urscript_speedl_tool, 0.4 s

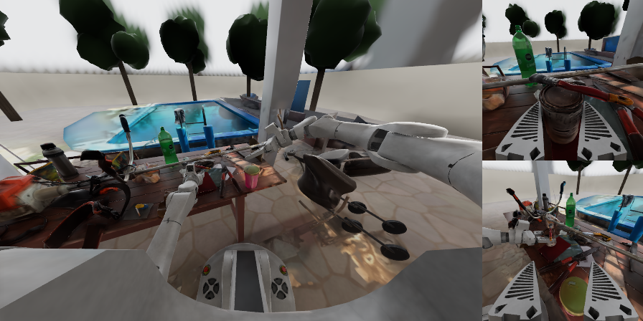R 53 358 702, -79 54 27, 33 0 95, 119. L -302 516 724, -24 34 91, 97 4 24, 92. Base. Camera 634, 0 50 86, 100 0 0

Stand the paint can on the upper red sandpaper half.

speedl(in_tool([0.000, 0.000, 0.000, 0.00, 0.00, 0.00]), a=5) # right
rq_move(1) # right
speedl(in_tool([-0.021, 0.050, 0.018, -0.03, 0.05, 0.04]), a=5) # left
rq_move(83) # left
set_base([0.000, 0.000, 0.000])
